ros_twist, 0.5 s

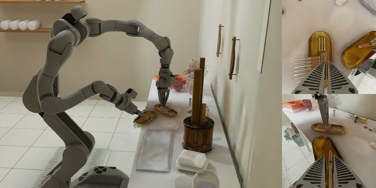R 376 30 34, 50 58 -65, 75 -66 0, 23. L 495 191 53, -3 -14 -99, -81 -58 11, 5. Camera 552 -1767 836, -10 93 -34, 99 10 0

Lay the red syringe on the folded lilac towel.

right_twist: {linear: {x: 0.004, y: 0.006, z: -0.022}, angular: {x: 0.00, y: 0.00, z: 0.00}}
right_gripper: {position: 0.022}
left_twist: {linear: {x: 0.006, y: -0.014, z: -0.003}, angular: {x: -0.02, y: 0.01, z: 0.02}}
left_gripper: {position: 0.006}
